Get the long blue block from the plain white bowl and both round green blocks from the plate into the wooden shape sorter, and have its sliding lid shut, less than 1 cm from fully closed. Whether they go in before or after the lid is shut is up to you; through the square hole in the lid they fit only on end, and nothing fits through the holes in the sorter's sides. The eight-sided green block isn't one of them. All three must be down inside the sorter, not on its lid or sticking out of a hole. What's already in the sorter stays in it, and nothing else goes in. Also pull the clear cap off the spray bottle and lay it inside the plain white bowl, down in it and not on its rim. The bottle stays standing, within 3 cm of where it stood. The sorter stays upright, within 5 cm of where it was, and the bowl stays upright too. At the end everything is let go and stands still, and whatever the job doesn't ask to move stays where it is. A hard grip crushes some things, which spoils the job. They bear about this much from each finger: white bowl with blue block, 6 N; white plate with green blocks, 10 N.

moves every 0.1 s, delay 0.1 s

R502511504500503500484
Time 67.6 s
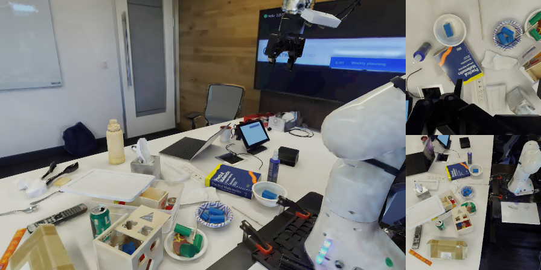C520 R560519446491599510417498444087e612467328

R504522507499506500484
R507535512499510499488
R509544517500513499500
R510544518500514498500
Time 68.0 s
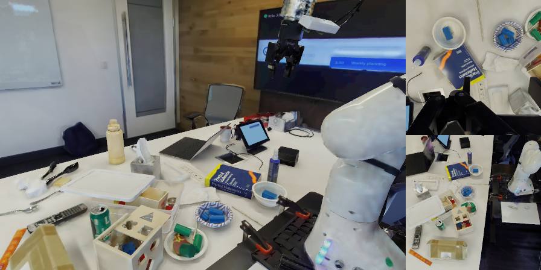C520 R561525447491599509415497448071e612466328

R511545519500514498500
R512545519501515498500
R512543519501514498500
R513544519501514498500
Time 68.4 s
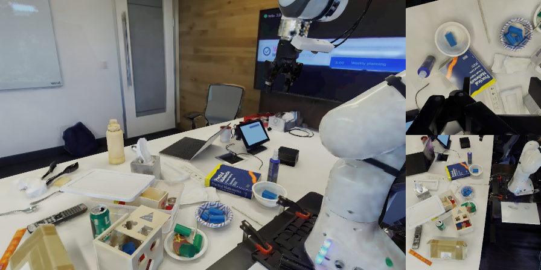C520 R563538451493599508409497459072e608464331

R513545519500514498500
R513543519500514498500
R513545520500514498500
R513546520500515497500
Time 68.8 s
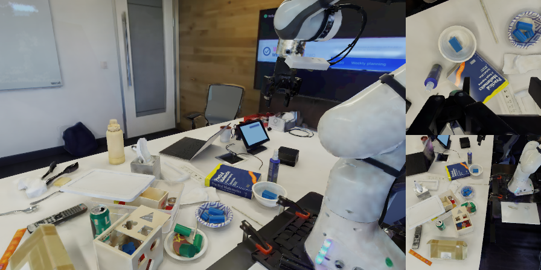C520 R565551455494600508404497471072e604461336

R513544519500514497500
R513545519500514497500
R513546520500514498500
R513544520500514498500
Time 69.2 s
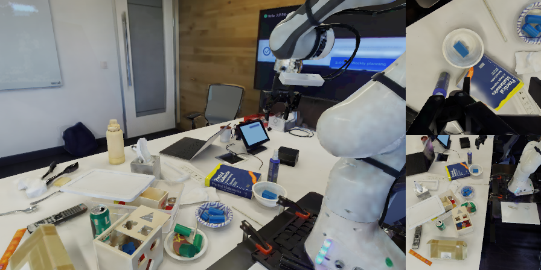C520 R568564459496600507401497484072e599457344

R514546520500514498500
R513547520500514498500
R512545519500513498500
R512546519499514498500
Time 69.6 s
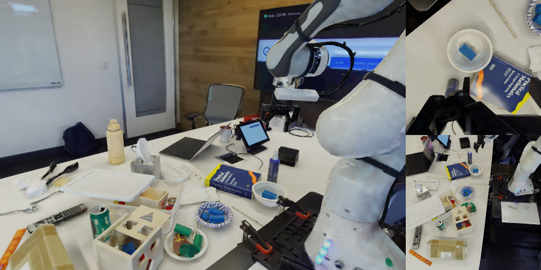C520 R571577463498600507400498497072e594455356

R511547519499515499500
R510544519499514499500
R510545521499515500500
R510546523499515500500
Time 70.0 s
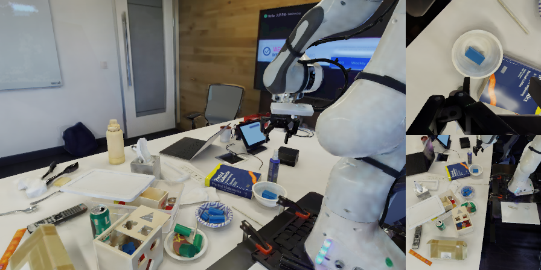C520 R573590466500600505400499509072e589455369

R510544523499514500500
R510546524499515499500
R510548524499515499500
R509546523500514499500
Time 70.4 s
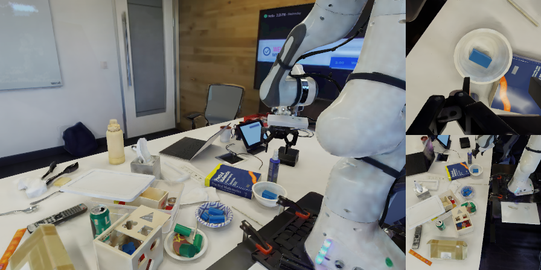C520 R576602470500600503402499522072e583457383

R508548522500515499500
R507550522500515500500
R506548521499514500500
R506549520499515500500
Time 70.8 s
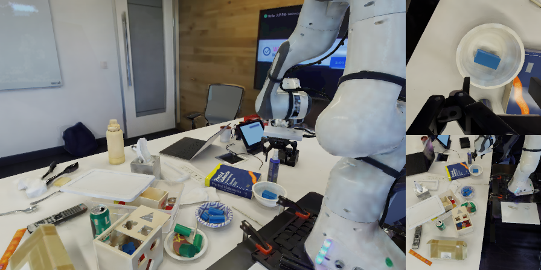C520 R578615473501600502406500535072e577463397

R506550520499515500500
R505548519500515500500
R504548517500514501500
R502544515500514501500
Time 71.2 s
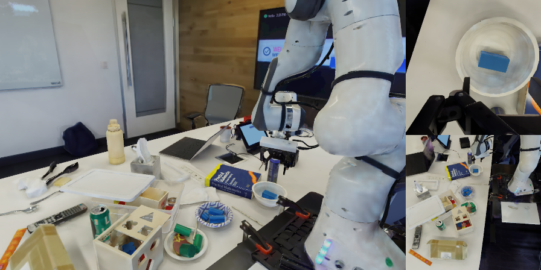C520 R580628476501600500412501547072e573471409

R502539514500513501500
R501532513501511501500
R500526512501509501500
R499521511501508501500
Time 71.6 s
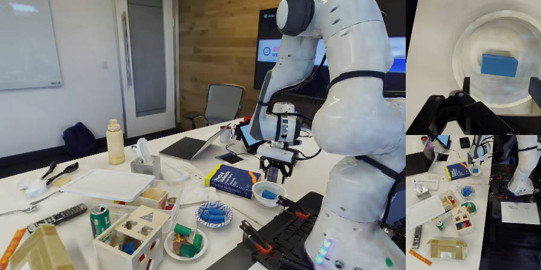C520 R581639478501600498417502556072e572478418

R499516509501507501500
R498514509502507501500
R498512508502506501500
R498512507502506501500
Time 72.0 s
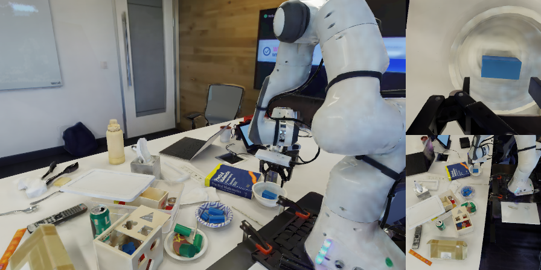C520 R582644479501600498420502559072e572482422

R499512507502506501500
R499510507501505501500
R499508506501504501500
R499505506502504501500
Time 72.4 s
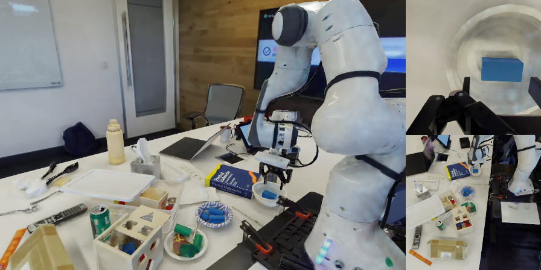C520 R582647479501600498421502562072e572484424

R498503506502503501500
R498501506502503501500
R498501506502503501500
R498501506502503501500
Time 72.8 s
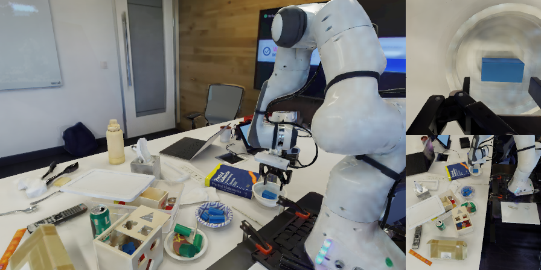C520 R582647479501600498422502563072e572485424

R499501504
R500501503
hold
hold
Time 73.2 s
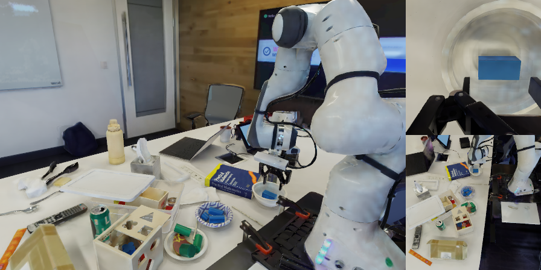C520 R581648480500600499423501564072e572486425

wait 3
R497509500
R495516501
R494519501
R496521501
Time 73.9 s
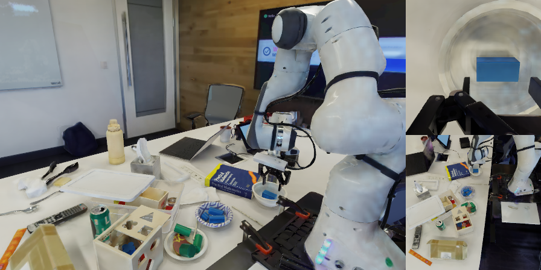C520 R580649480500600500424500564072e572487426

R499520502
R500517502
R501514502
R501511502
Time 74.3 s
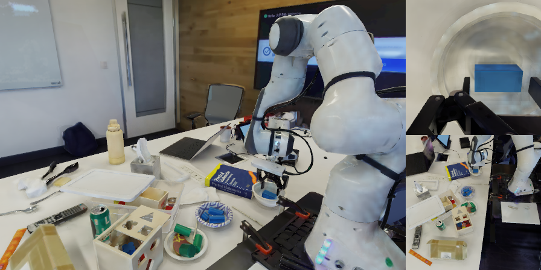C520 R579655480500600499424501564072e572491429

R501509502
R501509502
R500509502
R500508501
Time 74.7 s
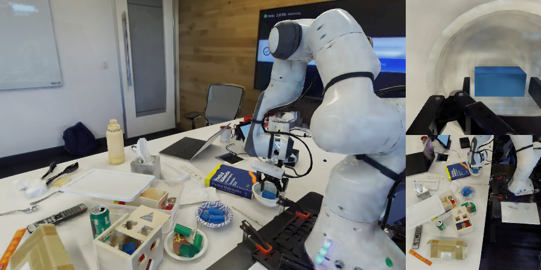C520 R579658480500600499424500565072e572494430

R501505501
R501503501
hold
hold
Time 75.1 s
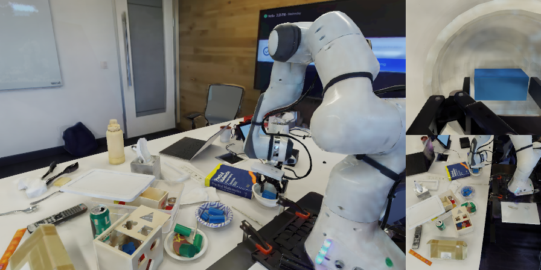C520 R579659481500600499424501565072e572495431

hold
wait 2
R500500500499499500460
R500500500499499500460
R500500500499499500460
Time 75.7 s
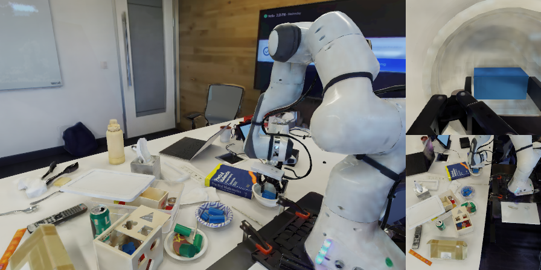C520 R580659481500600500424500565064e572495431

R500500499499499500460
R500501499499499500460
R500501499499499500460
R500494499
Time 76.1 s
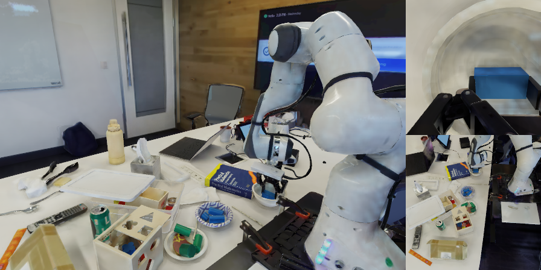C520 R580659481500600500424500565060e572495431

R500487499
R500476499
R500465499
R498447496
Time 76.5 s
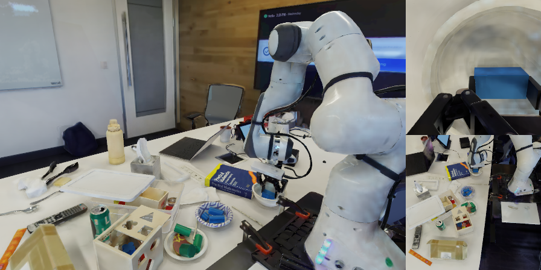C520 R580658482500600500424500565060e572494430

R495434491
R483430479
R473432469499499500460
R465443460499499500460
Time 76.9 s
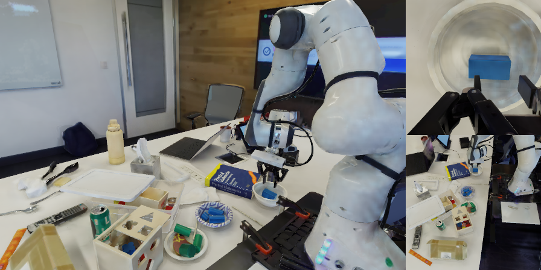C520 R578645484500600500423500563045e570485423

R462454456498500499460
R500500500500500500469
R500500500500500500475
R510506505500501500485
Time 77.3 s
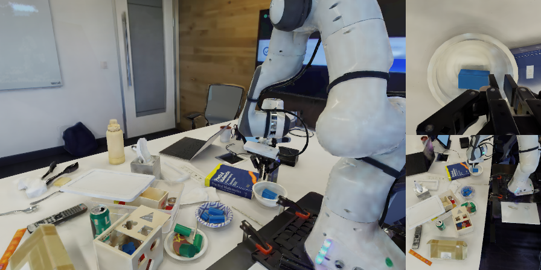C520 R569635478499600501421499561010e566476414

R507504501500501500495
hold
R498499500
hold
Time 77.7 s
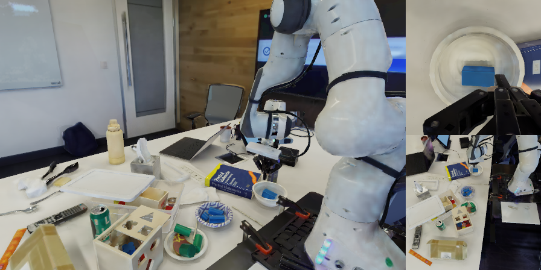C520 R571636479499600500422499562000e567477416

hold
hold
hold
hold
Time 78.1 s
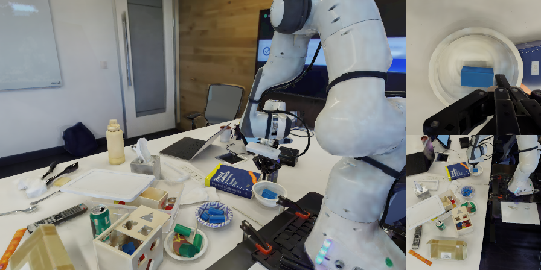C520 R571636479499600500422499562000e567477416

hold
hold
hold
hold
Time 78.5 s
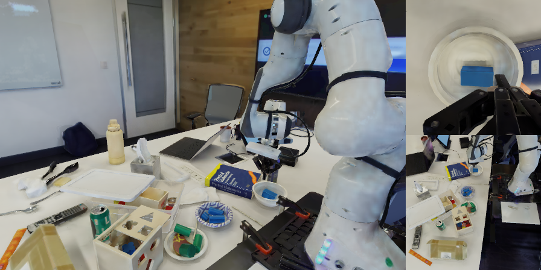C520 R571636479499600501422499562000e567477416

hold
hold
R507507500500500500540
R514515501501501502540
R523526503502501503540
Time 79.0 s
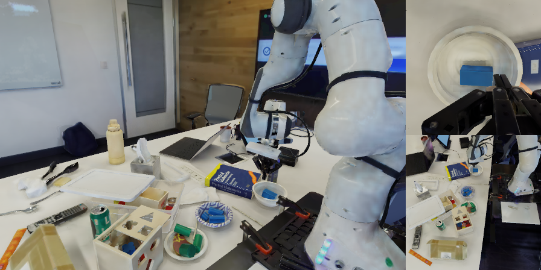C520 R571636480499600501422498562008e569477416

R531535505502501504540
R528534504502501503540
R519536505501501503540
R508536506501500502533
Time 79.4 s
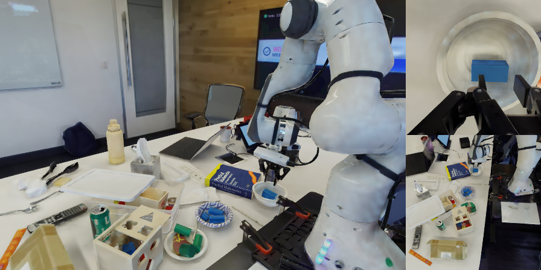C520 R579642480496600503423495563044e577481422

R500534507501500502523
R498532506500500501514
R498529505500500500506
R499525505
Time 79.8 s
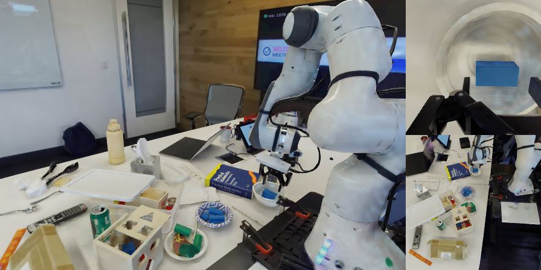C520 R580650480494600504423493563072e581487427

R499522504
R500519503
R500518503
R501517503
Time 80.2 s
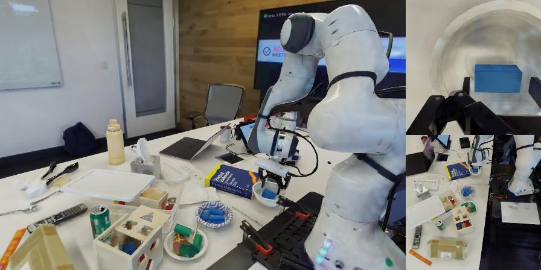C520 R580654481495600504423493563072e580491429

R501518503
R501516502
R501514502
R501511501
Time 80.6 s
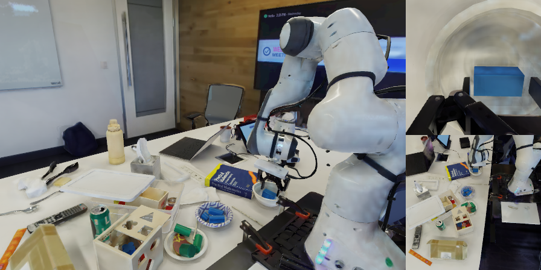C520 R580656481495600504423493563072e581493431

R501509501
R502508501
R502508501
R502507501
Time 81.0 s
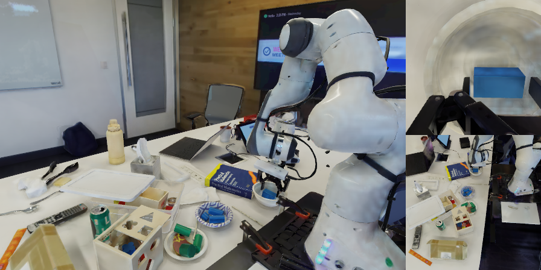C520 R580657482494600504423493563072e581494431

R501506501
R500504500
hold
hold
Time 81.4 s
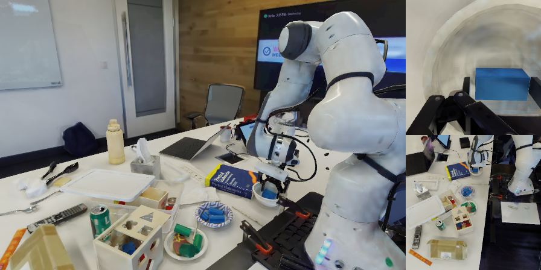C520 R580659482494600504423493563072e580495432

R500498500
R500498500
R500498500
R500498499
R500498499
R500498499
R500498499
R500498499
R500498499500500500460
R500498499500500500460
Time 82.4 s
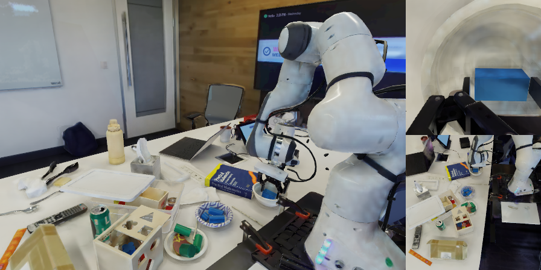C520 R580659482494600504423493563070e580496432

R500498499500500500460
R500498499500500500460
R500499499500500500460
R500499499500500500460
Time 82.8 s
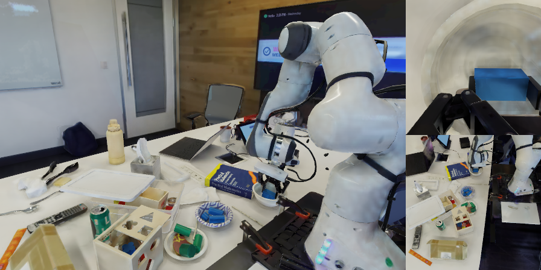C520 R580659482494600504423493563060e580495432

R500492499
R501485498
R501474498
R502465496
R501451493
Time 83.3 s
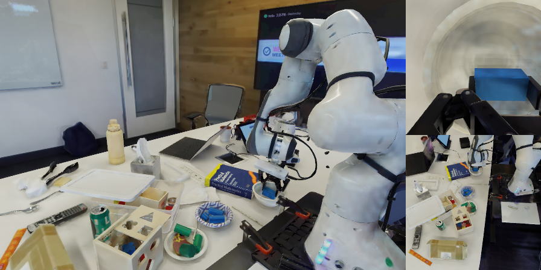C520 R580656483495600506423492563060e580492430

R500440489
R488437480497500500490
R477437473497500500490
R466448466496500500490
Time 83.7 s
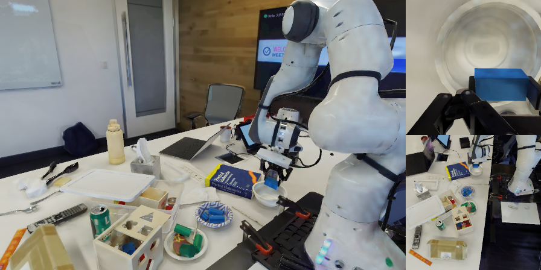C520 R580641482495600507422492562060e578481422

R462459463496500500490
R466470465496500500490
R468476466496500499490
R470478468496499499490
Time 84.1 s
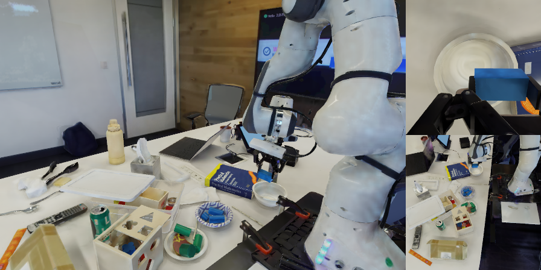C520 R569629474494600506421492561060e572471409

R471479470497499498490
R468480470497499499490
R466481469497500499490
R467483470497500499490
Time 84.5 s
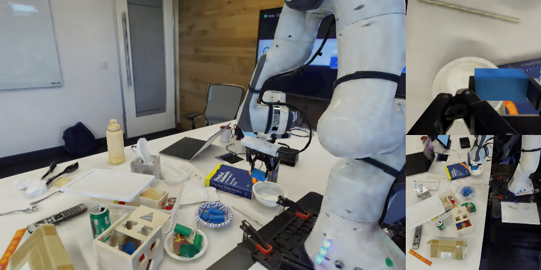C520 R559624467495600505419493559060e568466401

R466485469497500499490
R465487469497500498490
R467488470497500498490
R466491470497499498490
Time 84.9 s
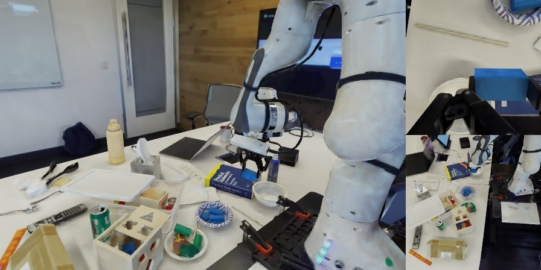C520 R548620459496600504418494557060e566463394

R466492469
R468494471
R467495471498500498490
R466497471498499498490
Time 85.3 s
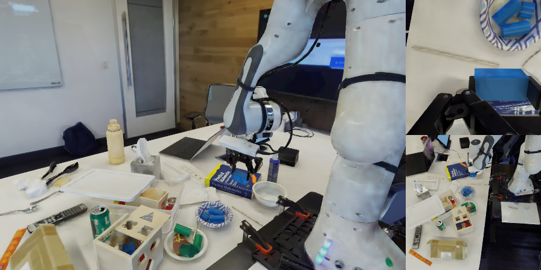C520 R537619450496600503417495556060e564461389

R468498473
R467498473
R465499472498500498490
R466499473
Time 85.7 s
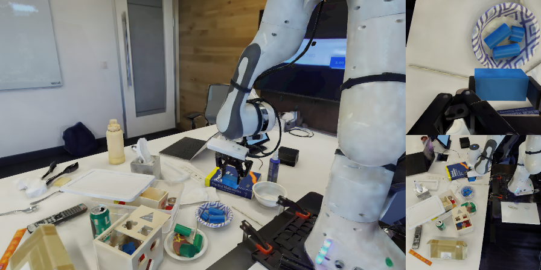C520 R527618442496600503416495554060e562461385

R464499471498499498490
R463499471498499498490
R464499473498499497490
R462499474499499497490
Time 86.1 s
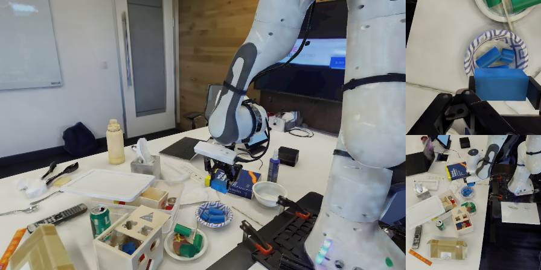C520 R516618434495600502415495552060e559461382

R461500475499499497490
R463501477499500497490
R462502476499500496490
R461504476499500496490
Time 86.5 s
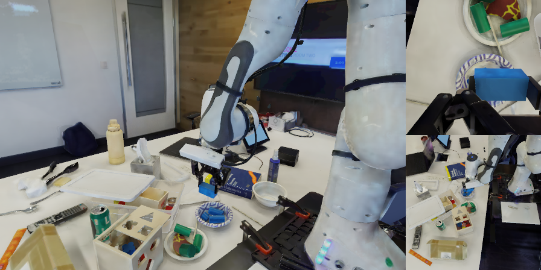C520 R505617425495600501414495550060e557461379

R462505478499499496490
R461507477499499496490
R460507477499499496490
R462508479500500495490
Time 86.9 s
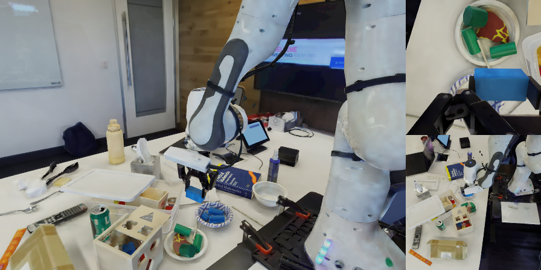C520 R494617417495600500412495548060e554461377

R460508478500500495490
R459508477500500495490
R461508478500500495490
R460508478500499495490
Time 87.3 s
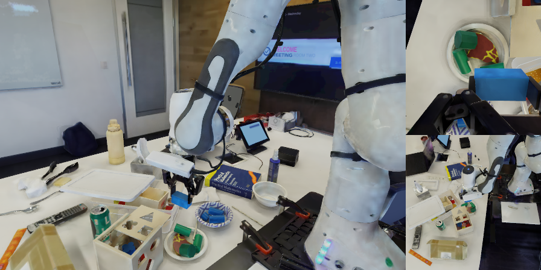C520 R483617409495600500411496546060e549463374

R460508478501499495490
R461508480501499496490
R460509478501500496490
R459509478501500495490
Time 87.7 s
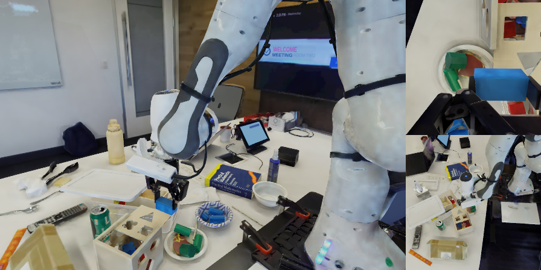C520 R472617401496600499410497544060e544465372

R461509479501500495490
R463509481501500495490
R467509484501500496490
R472509488502500496490
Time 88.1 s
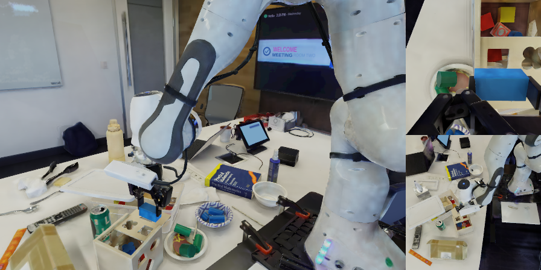C520 R461617393496600498410497542060e539468370

R477509491502500496490
R481509493502501495490
R485508496502501495490
R487507498502501496490
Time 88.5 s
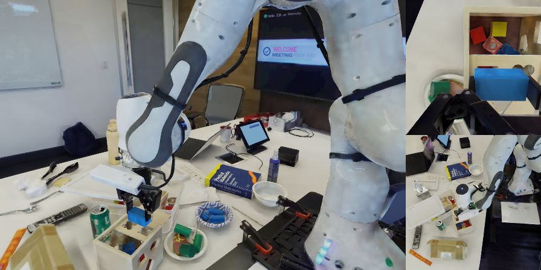C520 R455617389497600498409498541060e536470369

R488507499502501496490
R489507498502501496490
R489507497502501496490
R489507497502501496490
